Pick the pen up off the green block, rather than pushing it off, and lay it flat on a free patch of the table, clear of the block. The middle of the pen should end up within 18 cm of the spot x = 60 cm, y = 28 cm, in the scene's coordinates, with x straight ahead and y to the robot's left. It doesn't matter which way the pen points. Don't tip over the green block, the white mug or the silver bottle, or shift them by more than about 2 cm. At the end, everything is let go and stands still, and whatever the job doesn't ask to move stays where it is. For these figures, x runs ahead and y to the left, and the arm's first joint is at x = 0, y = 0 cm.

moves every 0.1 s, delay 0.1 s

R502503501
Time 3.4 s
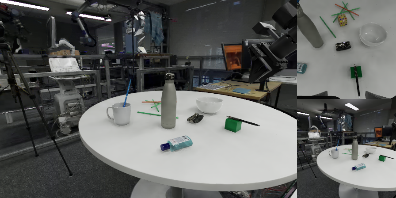C515 R592522386460567562585501553074

R503506501
R507517502499499499492
R513530503497499498492
R520552504494497495495
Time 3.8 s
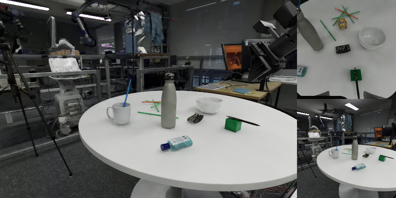C515 R593522388459564565585501553066

R523567505491494493500
R520576507489492492494
R516581508488490492500
R508578506488491493500
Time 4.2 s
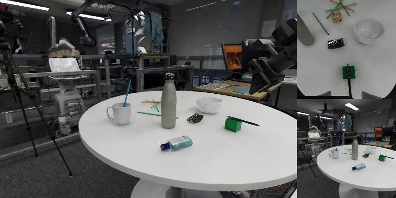C515 R599537394460567562584500554057

R505572504490492494500
R500556501493494496500
R501546498493496496500
R502536495493497497500
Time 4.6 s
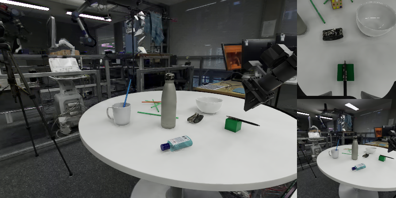C515 R599553399459572557581500558057

R502530494494498497500
R504525491495498497500
R505523490495499497500
R505522489494499497500
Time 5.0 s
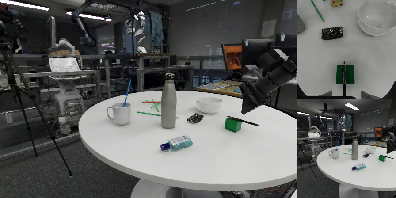C515 R598556400459572556581500559057

R505521489494499497500
R505521489494499497500
R505521489494499497500
R504518491495499498500
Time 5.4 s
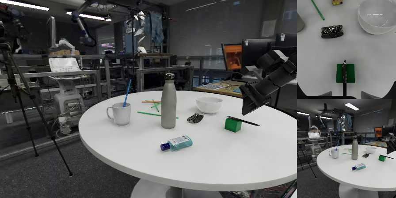C515 R599558400459573555581501559057

R503511494497499498500
R501504497
hold
hold
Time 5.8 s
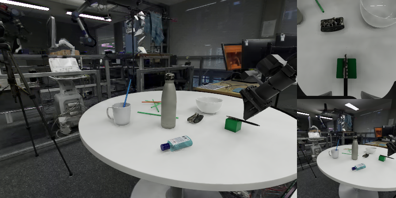C515 R599561398460575552580501560057

R499502500
R498504501
R495509503
R492513506
R492514506
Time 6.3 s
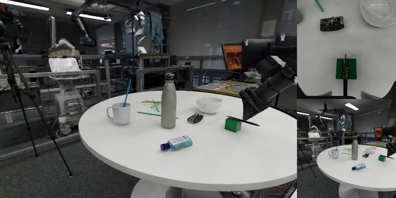C515 R599563399460576552580501560057

R492513504
R494509502
R495505502
R497502502
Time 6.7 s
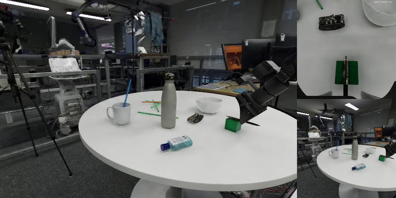C515 R597567400460576551580501561057

R497501501
R497500501
R497500501
R497500501
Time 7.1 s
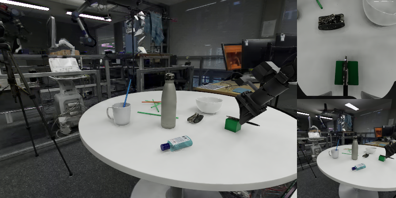C515 R597567400460576551579501561057

R498500501
hold
hold
hold
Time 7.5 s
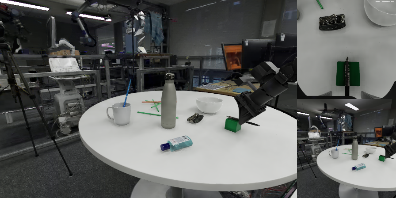C515 R597568400460576551580501560057

hold
hold
R500499500500500501460
R500499500500500501460
